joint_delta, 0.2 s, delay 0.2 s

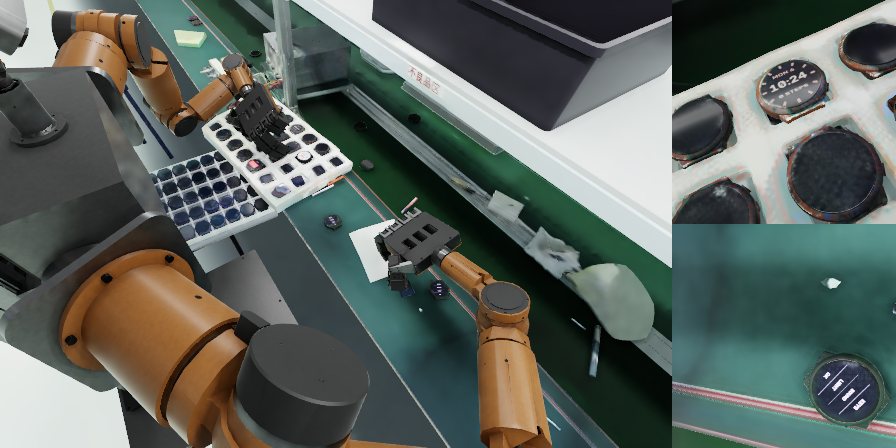R joints 135 -44 34 70 -39 43 -102, 430 -297 71, -4 -25 -97, -64 -74 22, 81, tips -95 -68 154, -126 -151 149, -103 -171 148, -37 -91 42, -19 -109 35. L joints -85 -74 -131 100 -105 -109 -64, 381 319 73, 45 2 -89, 37 -91 16, 69, tips -95 70 152, -116 141 154, -92 160 152, -37 91 42, -19 109 34. Camera 70 -559 823, 32 51 -80, 84 -54 0

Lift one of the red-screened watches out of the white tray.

R500500500500500500500499t500500500i500500501m500499501r500500500l500500500 L506497507486507503522499r500500501l500500500
